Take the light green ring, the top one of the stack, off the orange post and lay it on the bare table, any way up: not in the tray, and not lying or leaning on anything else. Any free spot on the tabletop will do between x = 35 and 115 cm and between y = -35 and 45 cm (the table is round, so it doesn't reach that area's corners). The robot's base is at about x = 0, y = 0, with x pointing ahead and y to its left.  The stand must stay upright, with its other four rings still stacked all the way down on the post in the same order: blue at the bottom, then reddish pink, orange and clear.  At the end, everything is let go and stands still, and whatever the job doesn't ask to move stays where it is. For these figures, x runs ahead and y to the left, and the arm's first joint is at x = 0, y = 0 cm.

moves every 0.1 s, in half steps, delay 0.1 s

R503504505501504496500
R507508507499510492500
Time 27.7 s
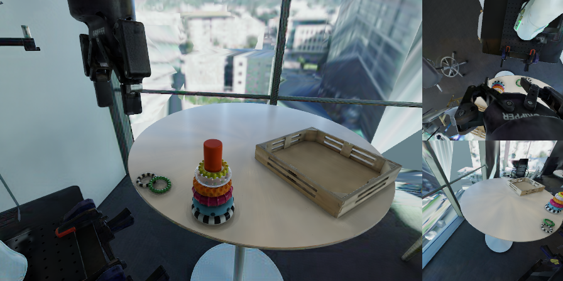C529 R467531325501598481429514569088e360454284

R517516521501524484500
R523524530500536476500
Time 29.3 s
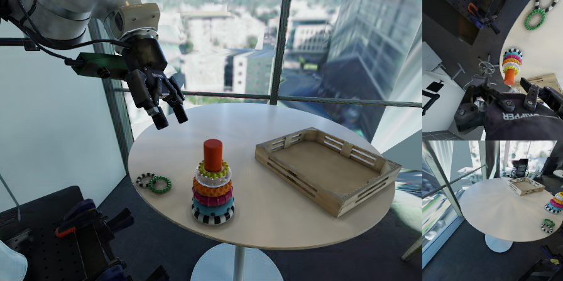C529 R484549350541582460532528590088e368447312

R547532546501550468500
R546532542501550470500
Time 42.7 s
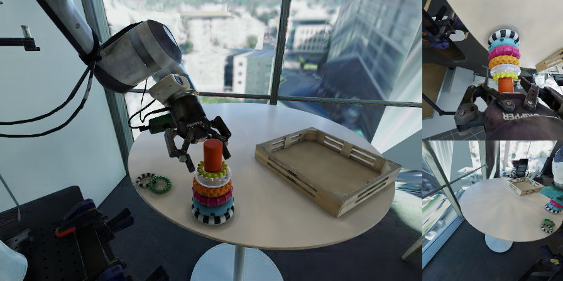C529 R502572348540564434585500553088e419449322

hold
hold
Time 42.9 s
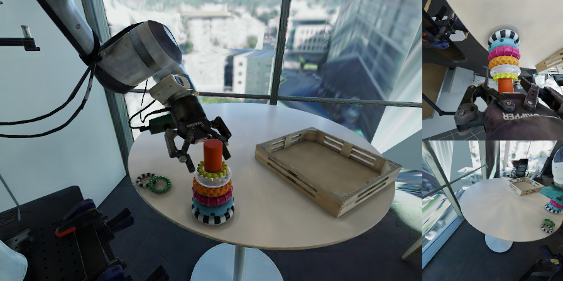C529 R502572348540564434585500553088e419449322

hold
R500498500500500502460
R500498500500500502460
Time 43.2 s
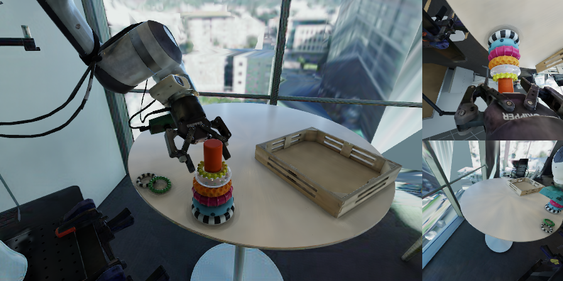C529 R502572348540564434585500553087e419449322

R500498500500500502460
R498498500500500502468
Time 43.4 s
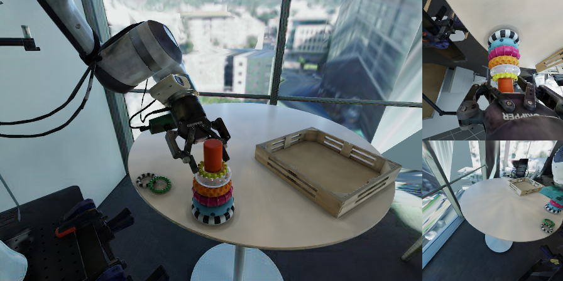C529 R502572348540564434585500553071e419449322

R498498500500500502477
R498500498500500502480
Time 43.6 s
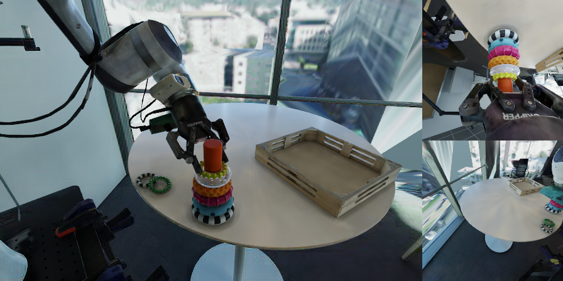C529 R502572348540564434585500552064e419449322

R498500498500500502480
R498500498500500502480
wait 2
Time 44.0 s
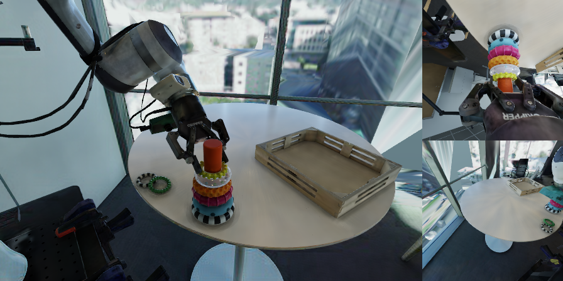C529 R502572348540564434585500553064e419449322

hold
hold
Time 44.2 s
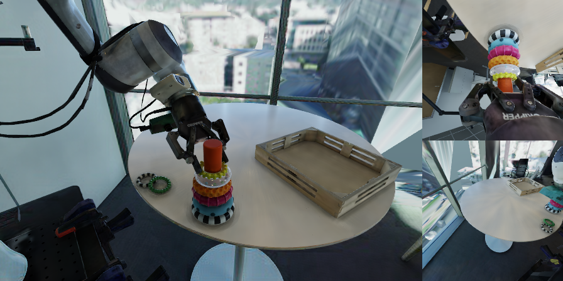C529 R502572348540564434585501553064e419449322

hold
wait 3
R498486500
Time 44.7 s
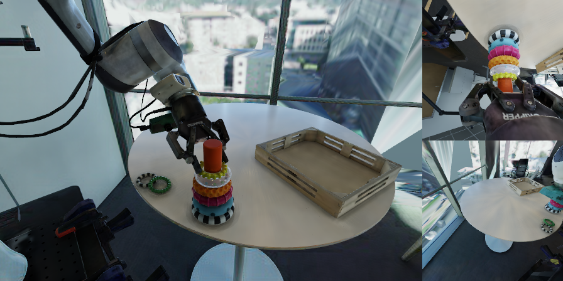C529 R502572348540564434585501553064e419449322

R500472500
R502452498
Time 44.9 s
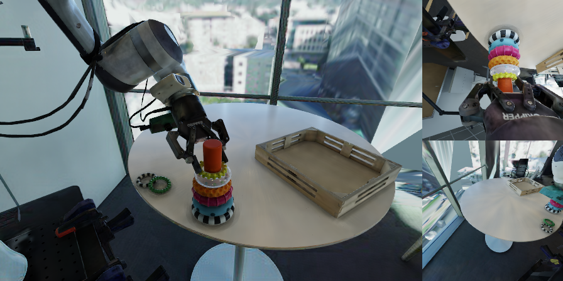C529 R502572348539564434585501552064e419449322

R504432499
R504420499
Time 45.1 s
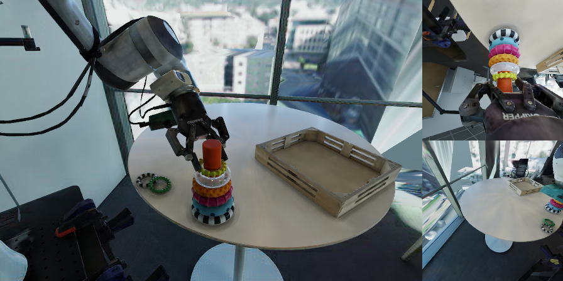C529 R502570348539565434585502552064e418449322

R503414496
R503414496
